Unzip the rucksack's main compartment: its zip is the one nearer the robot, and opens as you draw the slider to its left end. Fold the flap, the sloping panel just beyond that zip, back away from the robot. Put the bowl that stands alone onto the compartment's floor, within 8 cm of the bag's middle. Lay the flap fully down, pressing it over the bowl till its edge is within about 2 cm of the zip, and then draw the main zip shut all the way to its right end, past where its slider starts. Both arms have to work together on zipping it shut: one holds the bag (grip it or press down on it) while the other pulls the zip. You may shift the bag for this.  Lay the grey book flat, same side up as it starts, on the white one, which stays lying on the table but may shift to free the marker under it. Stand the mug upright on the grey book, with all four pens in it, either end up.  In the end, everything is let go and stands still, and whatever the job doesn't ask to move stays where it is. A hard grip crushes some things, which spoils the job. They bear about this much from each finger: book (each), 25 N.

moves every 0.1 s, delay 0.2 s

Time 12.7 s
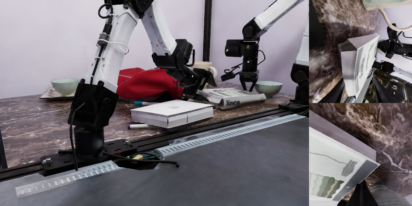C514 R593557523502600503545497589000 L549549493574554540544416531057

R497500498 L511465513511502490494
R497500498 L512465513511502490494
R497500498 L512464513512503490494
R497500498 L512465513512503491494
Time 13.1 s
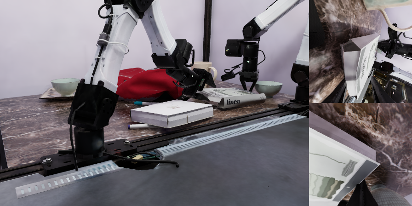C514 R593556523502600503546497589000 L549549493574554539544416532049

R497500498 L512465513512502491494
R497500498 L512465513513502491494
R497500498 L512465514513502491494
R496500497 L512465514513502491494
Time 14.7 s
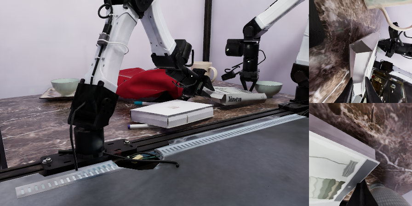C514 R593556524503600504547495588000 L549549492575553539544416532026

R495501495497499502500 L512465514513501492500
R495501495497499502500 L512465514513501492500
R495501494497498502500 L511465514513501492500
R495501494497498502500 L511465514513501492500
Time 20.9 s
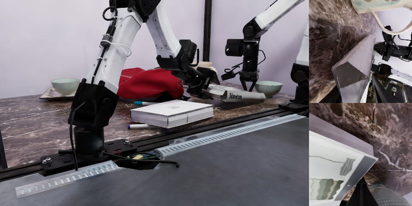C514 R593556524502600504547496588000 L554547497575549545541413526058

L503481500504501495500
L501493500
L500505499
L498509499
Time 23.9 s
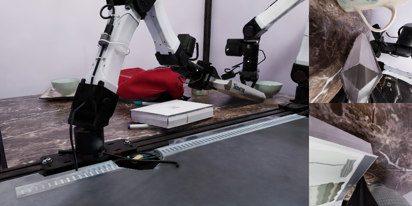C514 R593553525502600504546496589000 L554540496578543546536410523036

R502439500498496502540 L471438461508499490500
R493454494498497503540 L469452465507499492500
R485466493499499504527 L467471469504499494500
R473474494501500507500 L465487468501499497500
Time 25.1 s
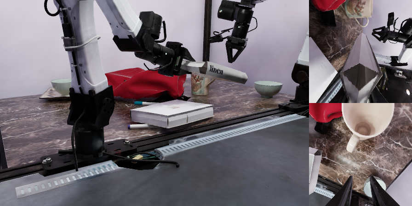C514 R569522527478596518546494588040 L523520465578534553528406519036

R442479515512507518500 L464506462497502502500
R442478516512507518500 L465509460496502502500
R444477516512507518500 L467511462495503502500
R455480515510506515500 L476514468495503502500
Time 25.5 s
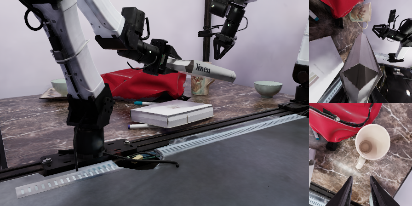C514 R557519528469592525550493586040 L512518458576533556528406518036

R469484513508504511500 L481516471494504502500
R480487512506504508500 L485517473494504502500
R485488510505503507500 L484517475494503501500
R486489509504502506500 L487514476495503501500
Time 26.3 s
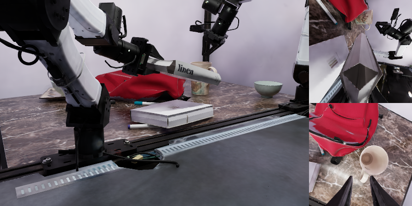C514 R547516531461586533554492584040 L500518448574536556530407520036

R496498502 L494512484497504500500
L495511484496503499500
L498510486497504499500
L500509488497504499500
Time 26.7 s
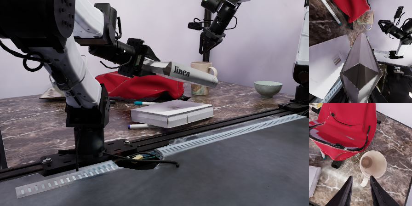C514 R545514532459584535555492583040 L498519446574537556531407521036

L502510490497504499500
L502509491497503499500
L501508492498503499500
L501508492498503498500
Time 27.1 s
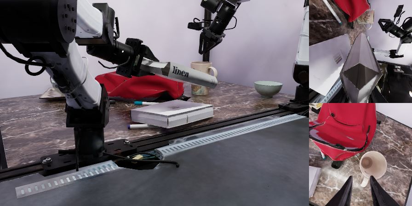C514 R545514532459584535555492583040 L498519445575537555531407520036

L501508493498502499500
L501506495
L501502497
hold
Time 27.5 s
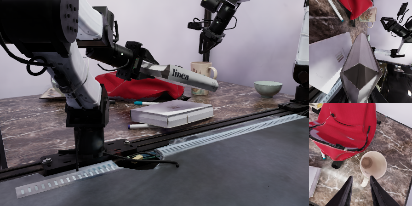C514 R545514532459584535555492583040 L498521443576538553531408522036

hold
hold
hold
hold
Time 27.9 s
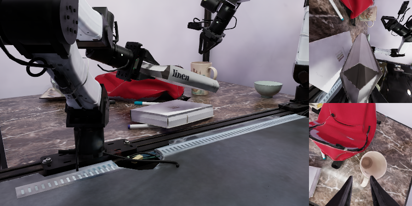C514 R545514532459584535555492583040 L498521443576538553531407522036

hold
L500511500
L500523501
L501531502499500501520
L501527505501500503520
L502522509500499507536
L503521510499499511523
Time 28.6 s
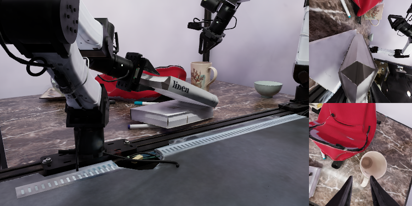C514 R545514532459584535555492583040 L498530442576541551531409527055

L502518509495499516520
L498515509493498520507
L489506506493497520500
L481502501494497519500
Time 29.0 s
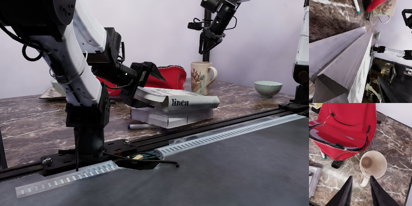C514 R545514532459584535555492583040 L500538441573552545542415532083

L472500491493496516500
L469496484493497515500
L467497483495497511495
L471501482496499508495
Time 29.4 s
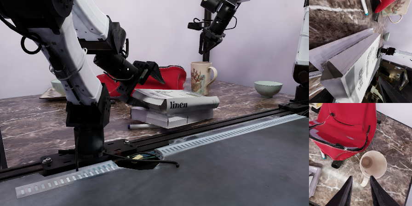C514 R545514532459584535555492583040 L495538440564564543552423537084

L476507482496500505494
L483506482496502503494
L489504484497504501494
L492503486498504500494
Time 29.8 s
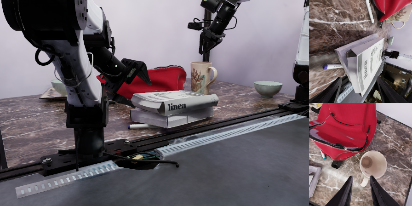C514 R545514532459584535555492583040 L486538437558568544556427540076

L494502489498503500494
L495501490498503499494
L495501490498502499494
L494501490498502499494
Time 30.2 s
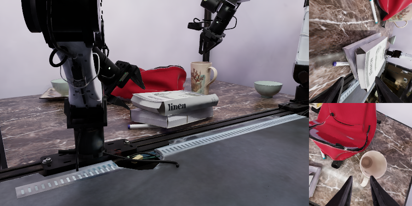C514 R545514532459584535555492583040 L483539434558569543557428539066

L497500492498502499494
L500500493498502499494
L502499495498502499494
L502499497498501499494
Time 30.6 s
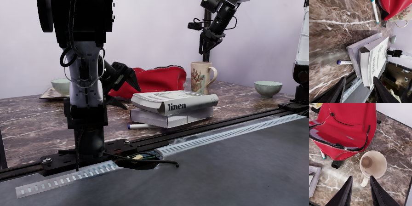C514 R545514532459584535555492583040 L482539433558569543558428539059

L501499497498500499494
L501499497498500499494
L501498498498500499494
L501498499499500499494
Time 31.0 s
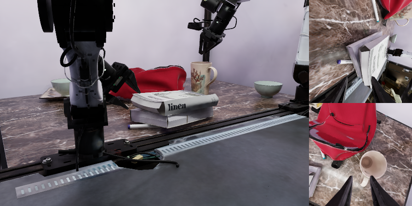C514 R545514532459584535555492583040 L482539432558570542558428539051

L500498500499500499494
L500497501500500500494
L499497502500500500494
L499498502501499500494
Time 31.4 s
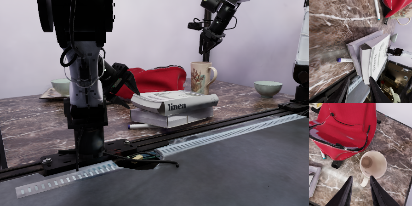C514 R545514532459584535555492583040 L482539432559570540557428540041

L499499501501499500494
L500500501500499500494
L500500501500499500494
L500500501500500500494
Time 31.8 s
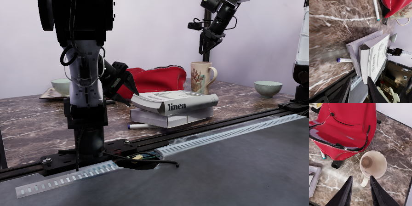C514 R545514532459584535555492583040 L482539432559570541557428540034

L500500501501500500494
L500500501501500500494
L500500500501500500494
L500501500500500500494
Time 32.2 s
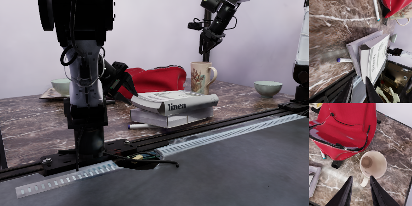C514 R545514532459584535555492583040 L482539432559570541557428540025

L500501500500500500494
L500501500500500500494
L500501500500500500494
L500501500500500500494
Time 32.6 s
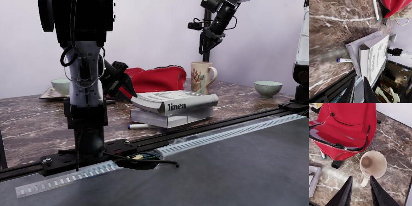C514 R545514532459584535555492583040 L482539432559569541557428539017

L500501500500500500495
L500501500500500500495
L500501500500500500495
L500501500499500500495
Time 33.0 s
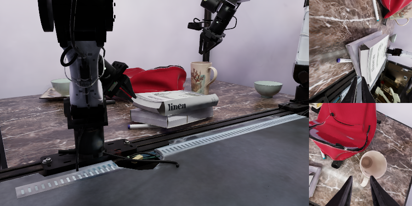C514 R545514532459584535555492583040 L482539432559569541557428539009

L500501499499500500495
hold
hold
L506514495
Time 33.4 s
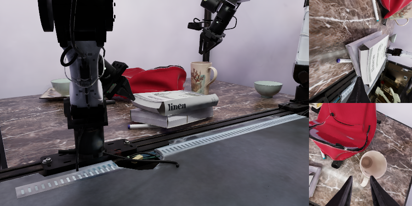C514 R545514532459584535555492583040 L482539432559569541557428539000

L513527491499500500507
L514529490
L515529495
L512527504503496502500
L514526511502496503500
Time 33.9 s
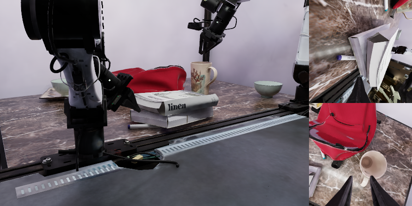C514 R545514532459584535555492583040 L487547428562569538557427539000

L514519519503495503500
L515506531505494503500
L517501536505493502500
L519498538506493502500
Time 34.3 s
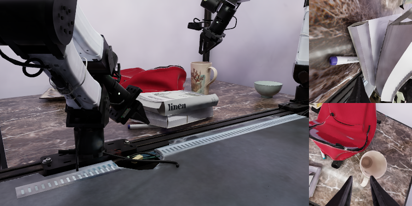C514 R545514532459584535555492583040 L494555427562570534558429540000

L521494540508493501500
L523489543509493501500
L526483547511493500500
L528480549512494499500
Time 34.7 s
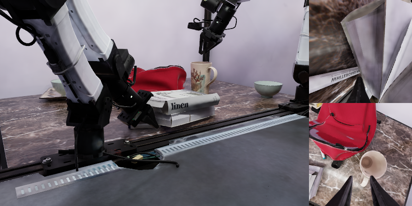C514 R545514532459584535555492583040 L500559432560574531560433544000

L528480547512494498500
L511472531511494498500
L494463515510495498500
L481446502509496499500
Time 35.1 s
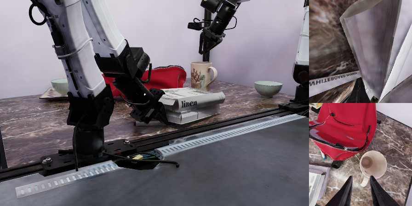C514 R545514532459584535555492583040 L507558440559573533559432544000

L475436493506497501500
L481456490501499503500
L488483486496501504500
L492507486493502505500
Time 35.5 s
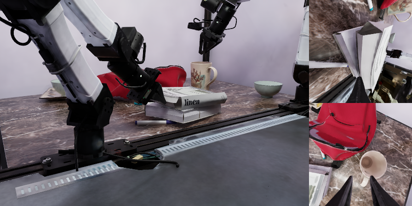C514 R545514532459584535555492583040 L503537442562564546553423536000

L494511491494501505500
L496504497499500503500
L497500500
L497499501
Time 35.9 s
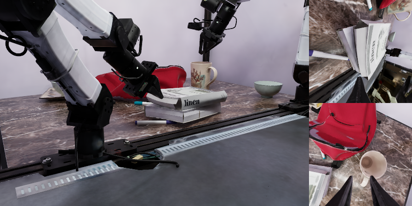C514 R545514532459584535555492583040 L501539438560569541556427540000

L498500502
L498499502
L498499503
L498499503
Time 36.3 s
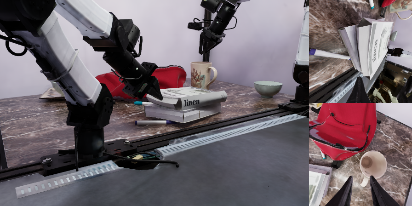C514 R545514532459584535555492583040 L501540438560569540557428540000

L499499502
L500498502
L500498501
L500498501
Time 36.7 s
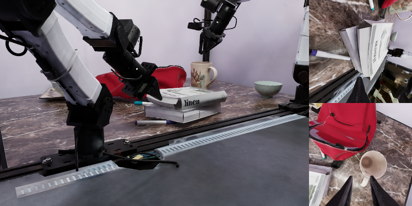C514 R545514532459584535555492583040 L501540438559570541557428540000

L501498501
hold
hold
hold
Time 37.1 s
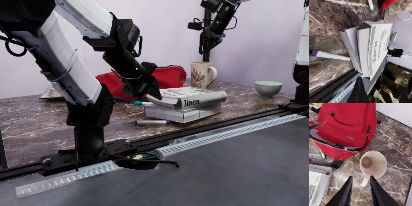C514 R545514532459584535555492583040 L500540438559570541557428540000

L490504510501504498500
L480510519502508496500
L479510521502510496500
L483511519504517494500
L488504520508522492500
L490498520511520491500
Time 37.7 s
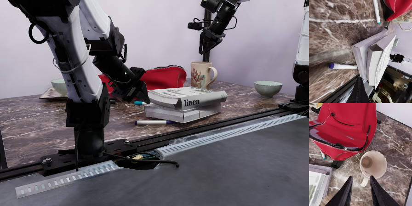C514 R545514532459584535555492583040 L491546444558572538557431544000

L494506520510519492500
L502513515510519492500
L512517513508515493500
L519516511507509494500
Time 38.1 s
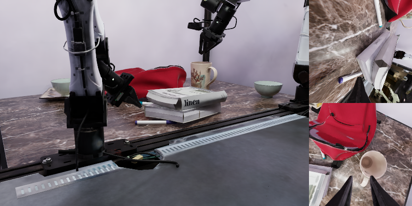C514 R545514532459584535555492583040 L486551451567568532559426534000

L528505511508506495500
L535500509506504495500
L536500507502502495500
L534501507499500496500
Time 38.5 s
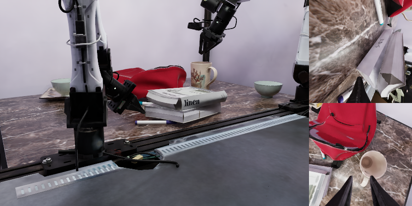C514 R545514532459584535555492583040 L491554455570564531559423524000

L530502506498499497500
L526503505498498498500
L522502505498498498500
L515502504
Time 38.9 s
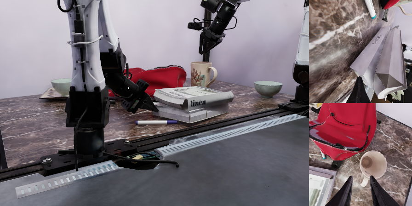C514 R545514532459584535555492583040 L501554457572562530558422523000

L513502504
L512501504
L513500503
L514499504
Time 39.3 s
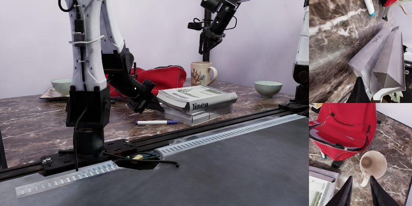C514 R545514532459584535555492583040 L504555458572562531557422525000

L514498505
L514498505
L512498504
L509498503
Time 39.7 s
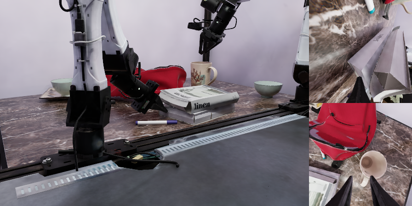C514 R545514532459584535555492583040 L507555459572563531557422525000

L507498503
L506498502
L506499502
L505499501
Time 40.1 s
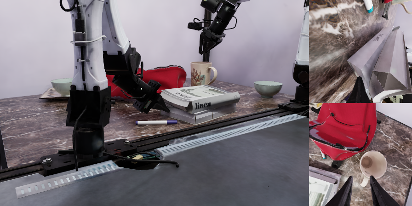C514 R545514532459584535555492583040 L508555459572563531557422526000

L503499500
hold
hold
hold
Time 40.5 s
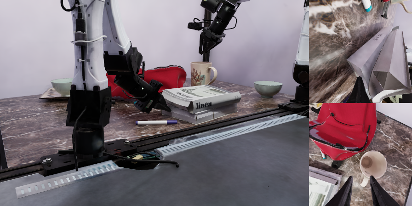C514 R545514532459584535555492583040 L509555460572562531557422525000

R497508503 L491489496
R493516505 L481478492
R489524508 L472468488
R491524507 L476472488
R492527508 L479473482494499501533
R492526510 L481477476487497501533
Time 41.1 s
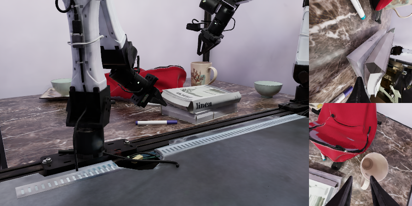C514 R543518533459584535555492583040 L503546461571560536556420522000

R493523510 L482480476486496501522
R492526511 L482485478484491501500
R492528513 L485496476479488502500
R493525513 L485504475474484503500
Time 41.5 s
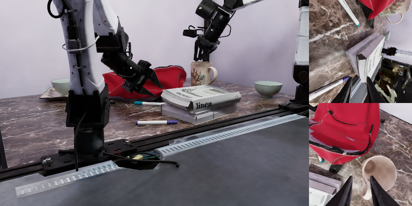C514 R540523534459584534555493583040 L499538458570562536556422528032

R495524512 L482504479473480504500
R498517509 L482503481474479505500
R500511508 L481504480474478505500
R502509507 L481504480474477505500
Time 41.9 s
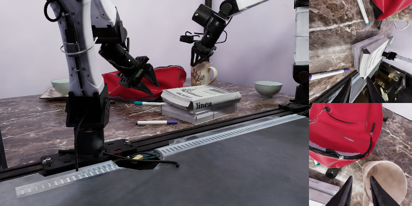C514 R537528536458584534555493583040 L496537454563571532550432554032

R504510506 L481504479473477505500
R504510506 L481503479473477506500
R505510505 L482503479473478506500
R504510504 L482504477473478506500
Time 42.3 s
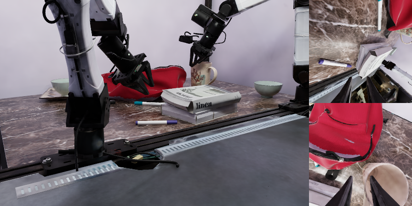C514 R537528536458584535555493583040 L492536452556578529540444573032

R503507502 L482506475472478506500
R501503501 L482507474471478506500
L482507474471478506500
L483506474472479506500
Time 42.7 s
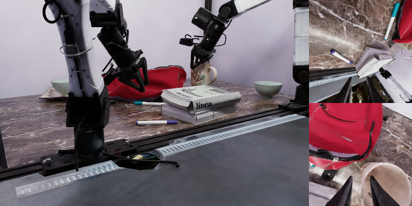C514 R538530537459585535555492583040 L489534450548585524526461588032

L483506475474481505500
L484506476477483505500
L485506476478484505500
L484505477478484505500
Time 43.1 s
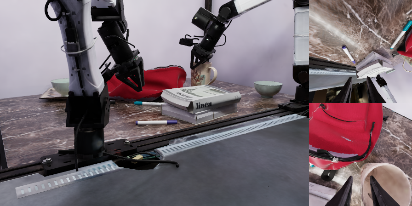C514 R538530537459584535555492583040 L487534447543589515512478597032

L484504478478484505500
L486504480482487504500
L488504480486491504500
L490504481489494503500
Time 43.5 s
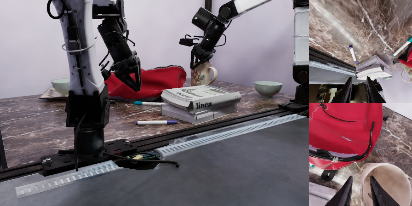C514 R538530537459584535555492583040 L485534446539592508500491600032

L491504484491496503500
L492503485492497502500
L492503486492497502500
L493503487493498502500
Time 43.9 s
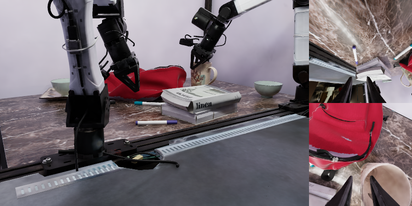C514 R538530537459584535555492583040 L484534444538592506497494600032

L495502489495499502500
L498502493497499501500
L499501496
hold
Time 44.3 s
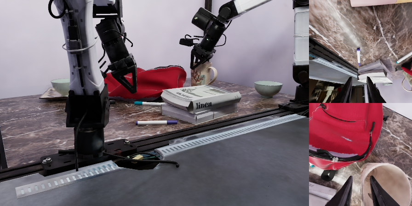C514 R538530537459584535555492583040 L482535442537593502496499600032

hold
hold
hold
R500499500500499500460
R500499500500499500460
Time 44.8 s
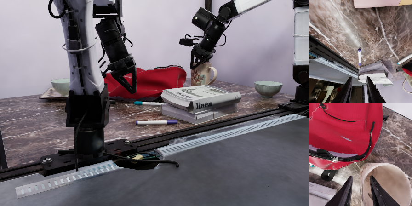C514 R538530537459584535555492583040 L482535441537593502495500600032

R500499500500499500478
R500500498500499500492
R500500499500499500492
R500500499500499500492
